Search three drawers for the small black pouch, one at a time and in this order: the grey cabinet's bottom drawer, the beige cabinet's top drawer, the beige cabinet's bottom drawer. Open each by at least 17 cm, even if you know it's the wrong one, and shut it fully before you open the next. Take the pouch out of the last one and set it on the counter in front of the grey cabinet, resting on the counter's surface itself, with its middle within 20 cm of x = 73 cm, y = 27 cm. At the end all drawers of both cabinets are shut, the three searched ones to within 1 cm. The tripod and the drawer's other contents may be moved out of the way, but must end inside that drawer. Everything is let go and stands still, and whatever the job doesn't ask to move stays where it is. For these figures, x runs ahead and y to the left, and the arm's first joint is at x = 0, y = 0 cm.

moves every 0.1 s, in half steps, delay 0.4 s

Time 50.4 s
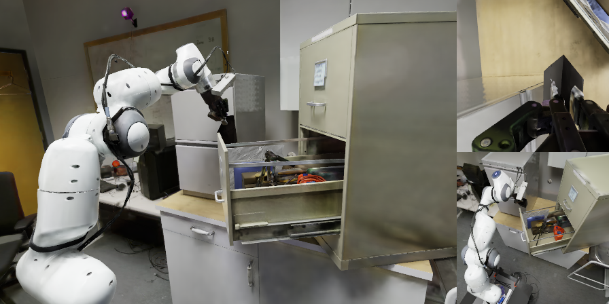C513 R499539518539587529451546426014e428525397

R427654534474500511490
R431658534474500511490
R436660533476500512490
R440664535478502513490
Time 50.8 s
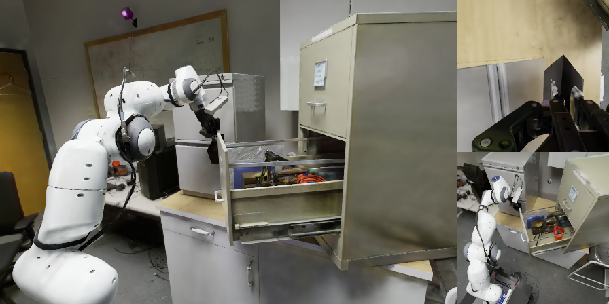C513 R486561528532593520449534421014e428529405

R443666536480502514490
R451660537482502512490
R457652539483502511490
R471620536489502506490
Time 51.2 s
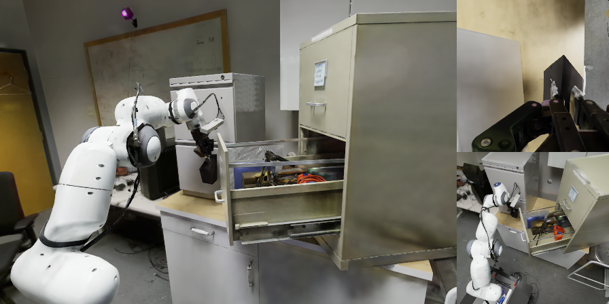C513 R476586532524597507447520418014e428536413

R481590533
R490560526
R493540523
R496518522
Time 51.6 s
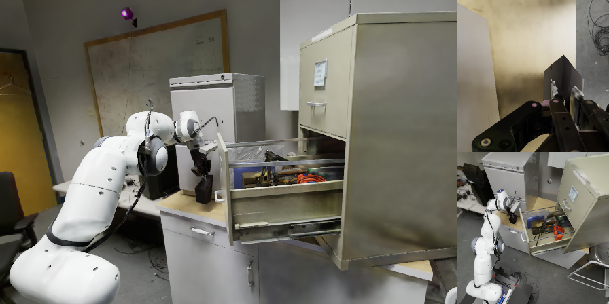C513 R469612535517599497446506416014e430544421

R495504519505500498490
R495502518505500498537
R495502518505500498537
R495502518505500498536
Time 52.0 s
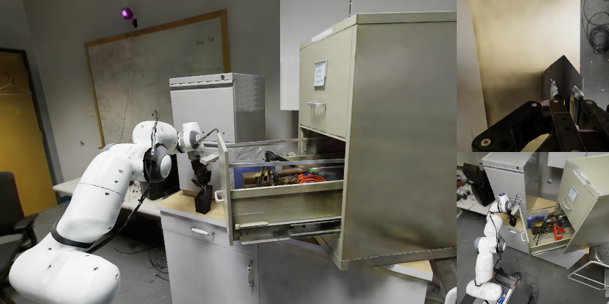C513 R468624537515599493445502417014e431550425

R496502516503500497526
R495502513503500497517
R496504509501500496508
R498502506
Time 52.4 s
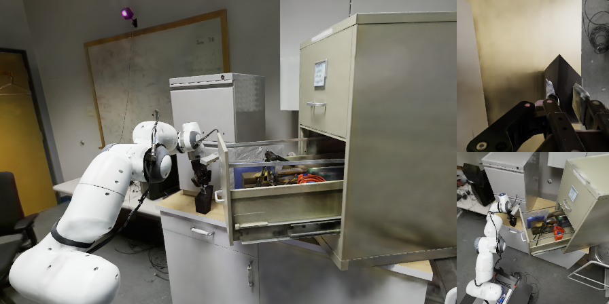C513 R468624537515599494445503417029e430550425

hold
R506500500
R507498498
R507498498
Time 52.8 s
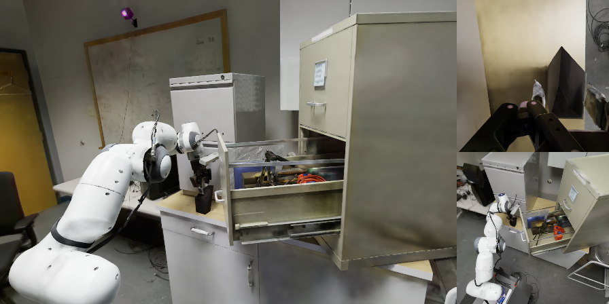C513 R467624539515599495445505417050e430550425

R504498500
hold
R500478500503498499500
R500458500
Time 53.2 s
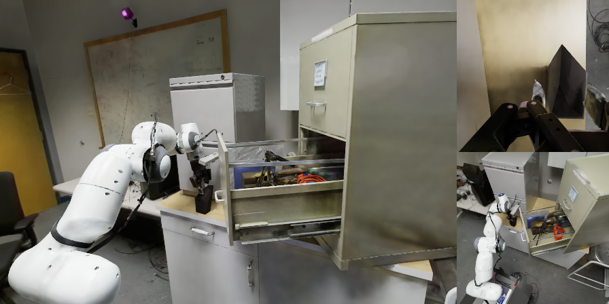C513 R467624539516599495445505417050e430551426

R500430500505498498500
R500408496
R496398488503498497500
R496398481503498499500e495470479
R495428479
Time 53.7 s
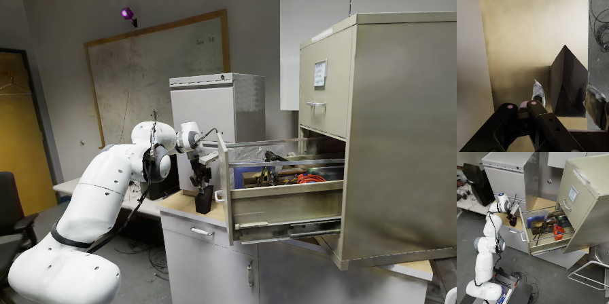C513 R467622540516599497445507417050e430550425

R496458477
R493484478493496502500
R493498478493496502500
R495500481493496502500
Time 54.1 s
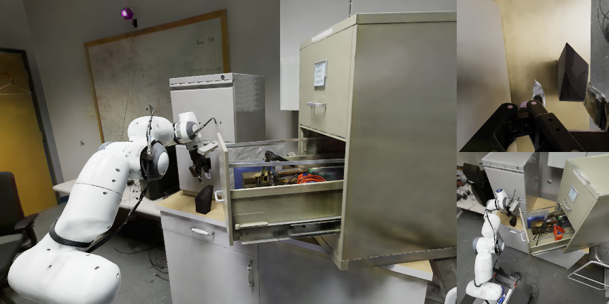C513 R468609542518598502445512418050e429548424

R496498483495496502500
R499498487
R502496490
R503496493
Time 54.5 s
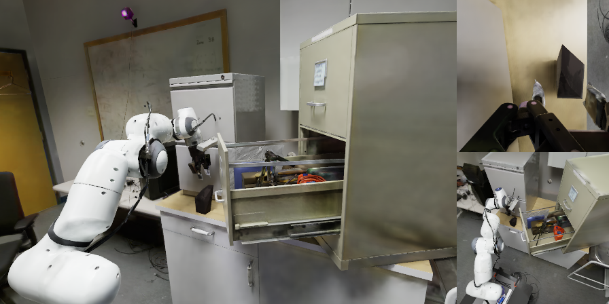C513 R467606541518598502444512418050e428547423

R501496496
R499498497
hold
hold
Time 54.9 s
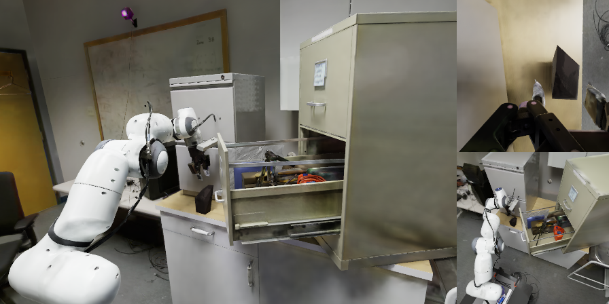C513 R467606540518598501445510417050e429547423

hold
hold
hold
hold
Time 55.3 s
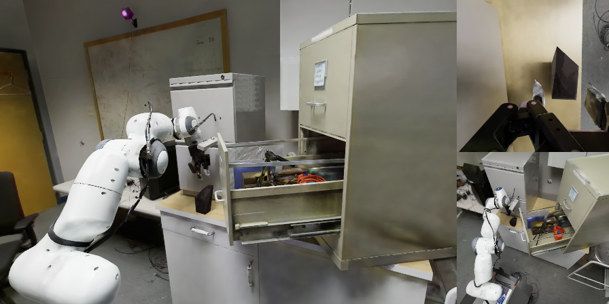C513 R467605539517598501446510417050e429546423

hold
hold
R495486481505508491460
R487472461512514485460
R473450430523526474460
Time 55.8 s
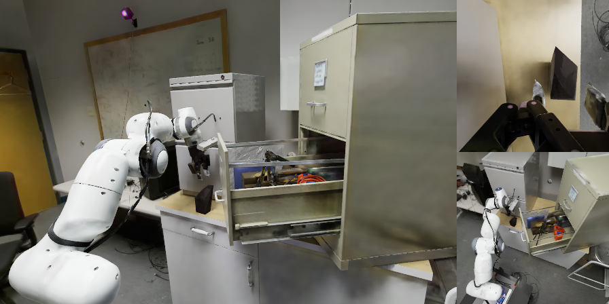C513 R467606539517598500446510417050e429546422

R472454429521524478463
R462442399526530471473
R459436377535538464483
R456428359544544459492
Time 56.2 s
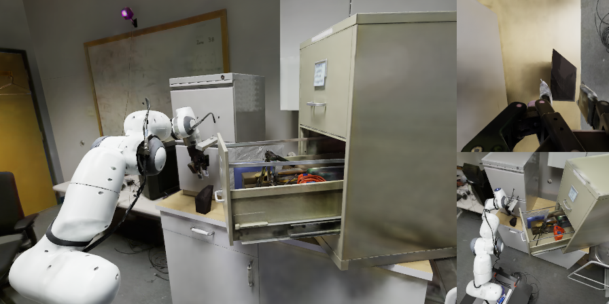C513 R467604538521598502444514418032e427541419

R454420336549546457500
R457418323550546459500
R485416321550544464500
R510412328552540466500
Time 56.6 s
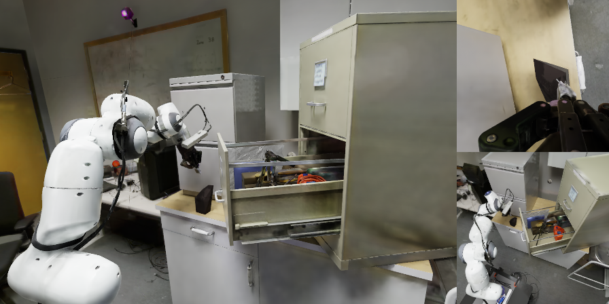C513 R462594527537592510437533430000e420526401

R564422357544532474500
R601432387538526480500
R635454432530518488500
R655472470522512493500
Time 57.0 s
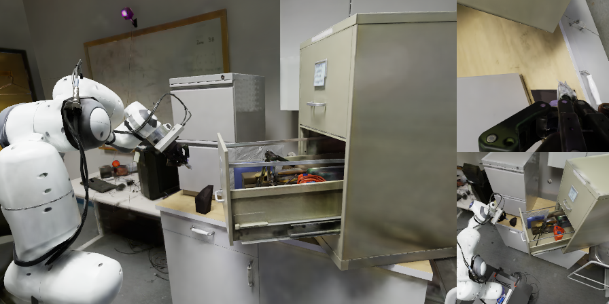C513 R458580504561578517435561454000e410515374

R635488501515506499500
R610498521510502502500
R574498531506500502500
R554496538
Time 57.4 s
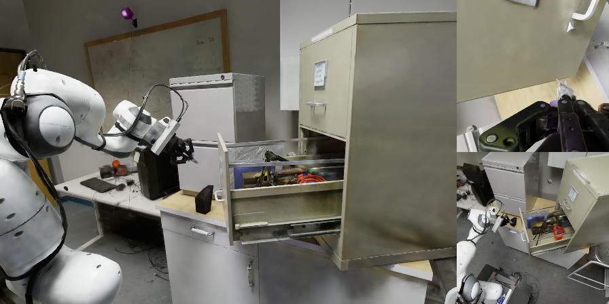C513 R472570485572566520439574472000e406514355

R534490539
R525486540
R520484538
R521484536
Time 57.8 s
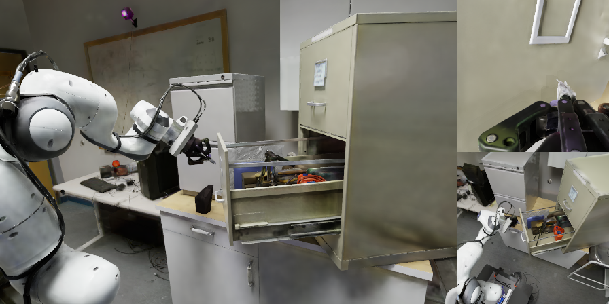C513 R487570482573566520438575477000e407514355

R519484535
R518488531
R513492522
R509496514
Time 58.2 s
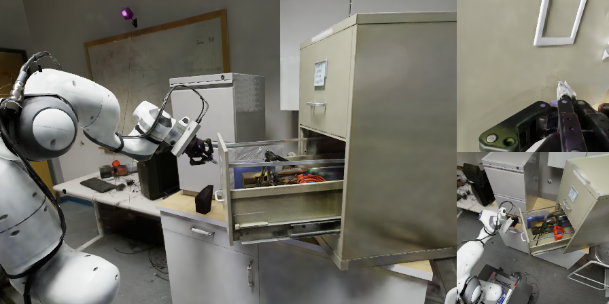C513 R488571483573566520438575477000e408514356

R510496506
R510496502
R509496499
R510496497
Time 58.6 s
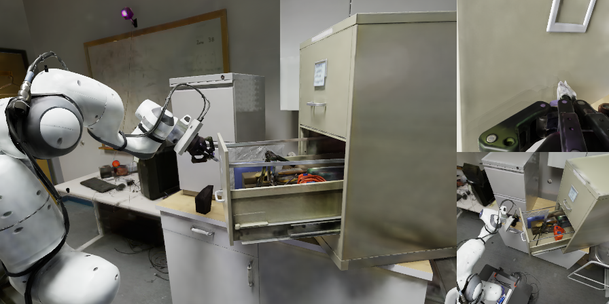C513 R489569486572566522438575477000e409514358

R510496497
R510496497
R510496497
R510496497
R510496497
R510496497
R524496499
R540496501
R578496504
R611496506
R648496510
R675496514
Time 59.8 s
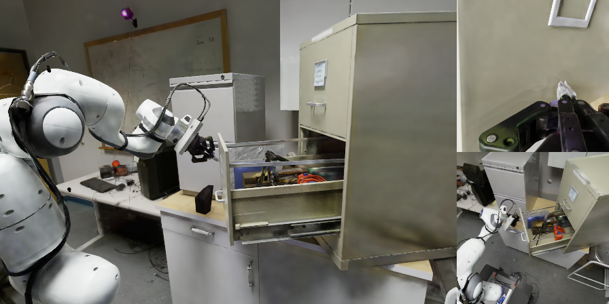C513 R490569487572566522438575477000e410514360

R689496515
R694496515
R692496514
R687496514
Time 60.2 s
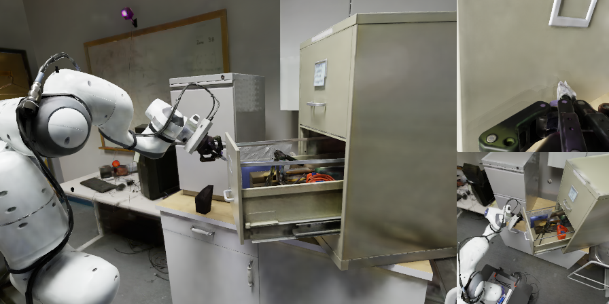C513 R500569488572566523438575476000e413514363

R685496515
R683496515
R683496515
R685496515
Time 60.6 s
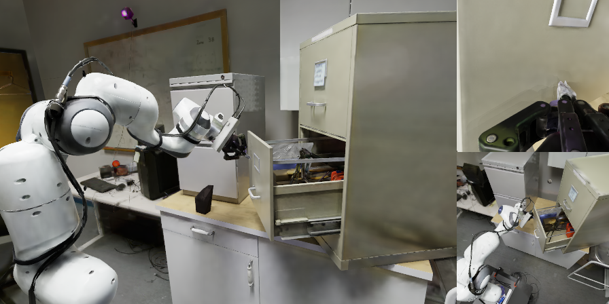C513 R524569491572566523439575476000e420516374

R681496514
R677496514
R652496511
R629496509
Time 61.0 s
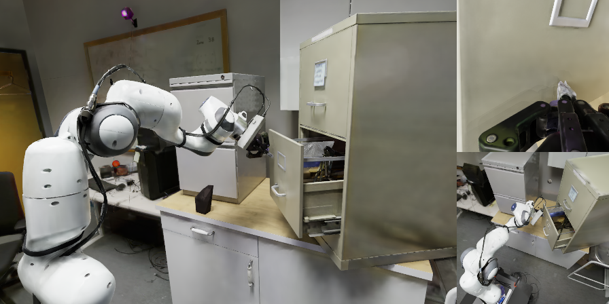C513 R547570493571566523438575476000e430521385

R596496507
R569496505
R545496505
R531494503
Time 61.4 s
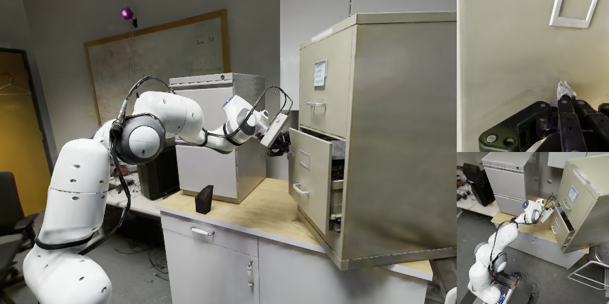C513 R569570495572566522439575476000e441528395

R521494502502502505500
R516494502502502505500
R518494503
R521494502
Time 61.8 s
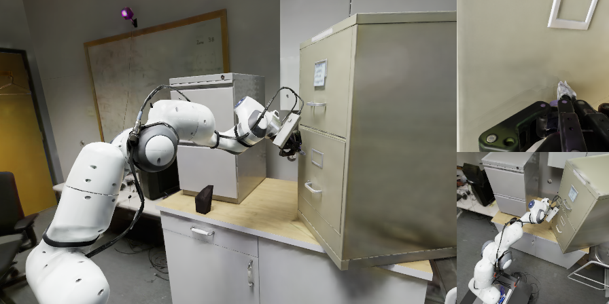C513 R579570496573564522440576476000e447534399

R523494502
R525494503
R498494499
R471494497
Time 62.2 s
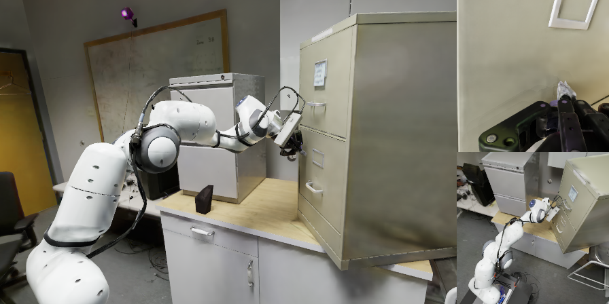C513 R579570496573565521439575475000e448535400

R453494495506502500540
R436492493506502500540
R406482489506502502540
R381472482507504505540
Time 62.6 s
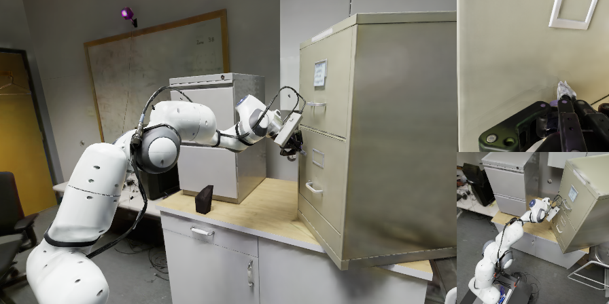C513 R579570496572566521439575475000e448535400

R347464475506504507540
R325460469506504507540
R333468461505506508540
R348480456505506510538
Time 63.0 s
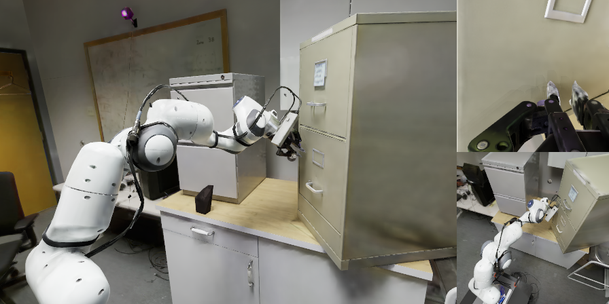C513 R576569497574564522441576474026e446533398

R387496454503508510528
R421508459503508510519
R445514464501508509510
R458516471501508509500
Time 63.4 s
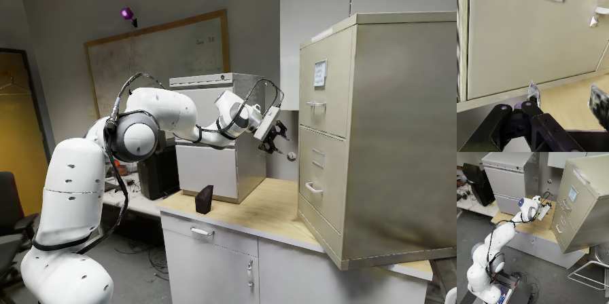C513 R559561498574563524443578474063e436525392

R462514477502508507500
R461510479502508507500
R464506482502506505500
R472504485500504504500
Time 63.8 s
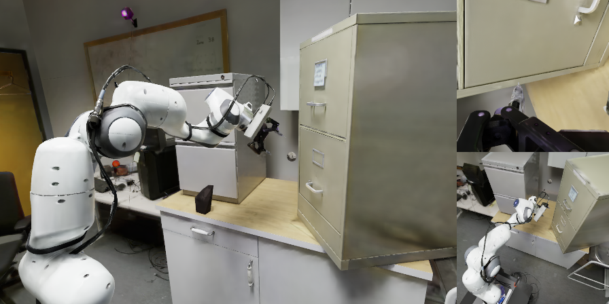C513 R552560495574563524442577475087e431521387

R483502489
R494504493
R502504501
R505504504
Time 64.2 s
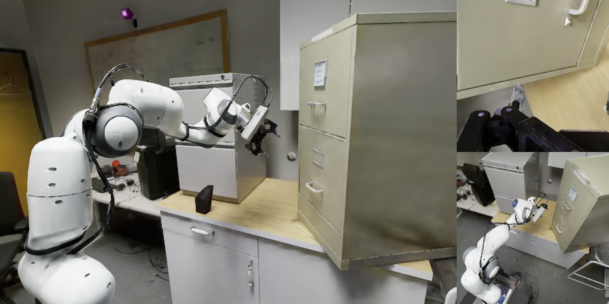C513 R549561494573565522439576477087e430520386

R506502507
R506500507
R506500507
R506500507
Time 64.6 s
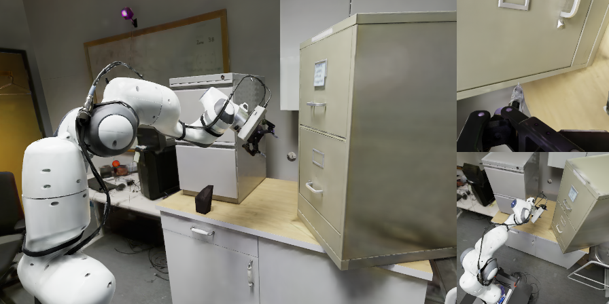C513 R546561492572566522438575477087e428519384

R506500507
R506498507
R506498507
R506496507
R506496507
R504496506
R505496504
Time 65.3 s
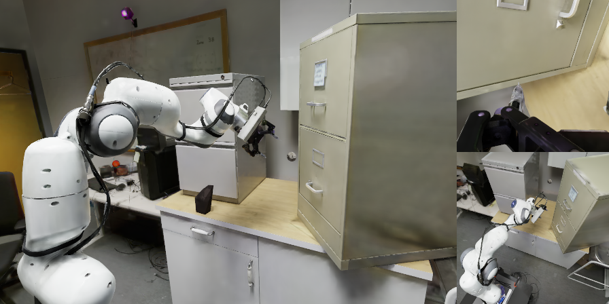C513 R546562492572566521438575477087e429519384

hold
hold
hold
hold
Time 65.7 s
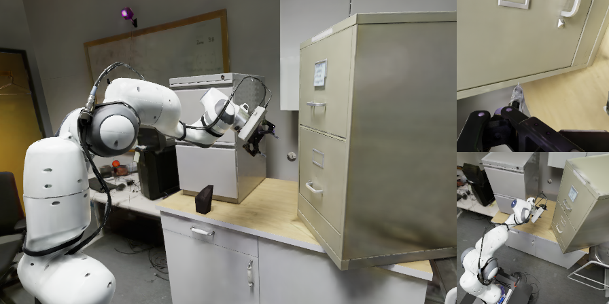C513 R547562492572566521438575477087e429520384

hold
hold
hold
hold
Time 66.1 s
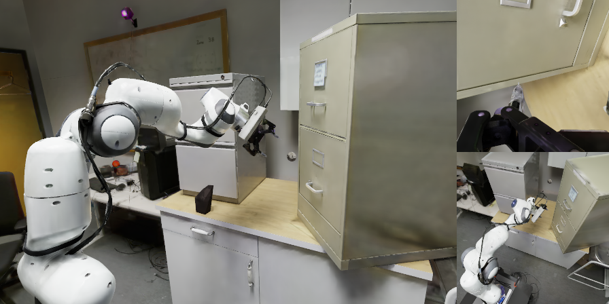C513 R547561493573565521439576477087e429520385

hold
hold
hold
hold
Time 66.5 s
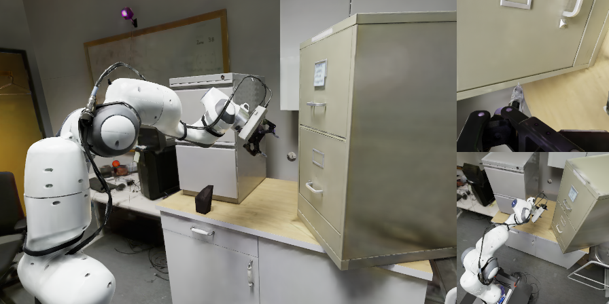C513 R547561492573565521439576477087e429520385

hold
hold
hold
hold
